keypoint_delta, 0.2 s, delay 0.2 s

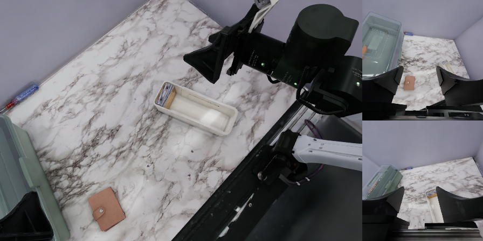R 46 382 280, -81 14 56, 58 33 75, 88. L -268 378 -35, -44 30 85, 77 -37 53, 87. Camera 752, 0 95 31, 100 0 0

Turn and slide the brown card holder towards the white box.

L506528506530587474525561466
